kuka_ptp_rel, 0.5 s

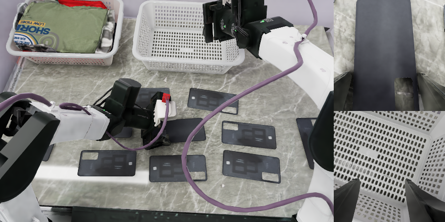R joints 18 118 99 -13 1 0, 553 -128 173, 81 26 -53, 30 -95 0, 58. L joints -31 111 50 16 46 36, 299 6 19, 6 -87 -49, -100 -6 0, 85. Camera 9 12 702, 46 0 -89, 1 -100 0

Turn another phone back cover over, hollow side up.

R: PTP_REL {A1 -0.78, A2 -2.55, A3 -2.05, A4 0.79, A5 -7.38, A6 4.11}
R: GRIP(85.8)
L: PTP_REL {A1 -0.15, A2 -0.23, A3 -0.15, A4 0.70, A5 -0.20, A6 0.01}
L: GRIP(63.0)
